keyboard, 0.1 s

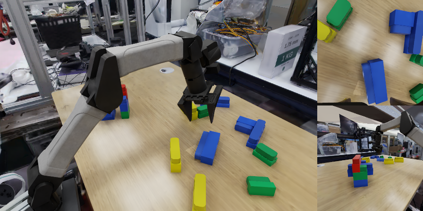R 117 402 517, 31 95 3, 82 -26 -51, 72. Camera 514, -3 55 83, 100 5 0

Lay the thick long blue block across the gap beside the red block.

> d3 f5 s4 q1 x1
